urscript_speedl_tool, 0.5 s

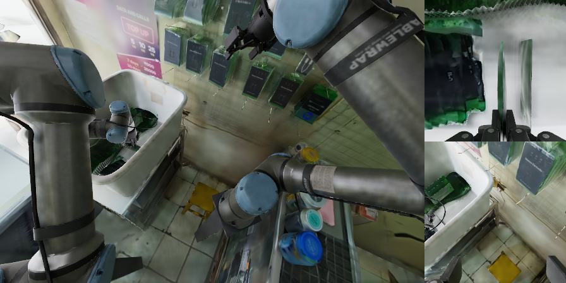R 129 227 515, -20 88 43, 92 2 40, 88. L -324 861 537, 0 100 -1, 43 1 90, 9. Camera 663, 15 80 59, 98 -19 0

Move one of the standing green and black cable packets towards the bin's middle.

speedl(in_tool([0.000, 0.000, 0.000, 0.00, 0.00, 0.00]), a=5) # right
rq_move(0) # right
speedl(in_tool([0.003, 0.026, -0.043, 0.00, 0.00, 0.00]), a=5) # left
rq_move(254) # left
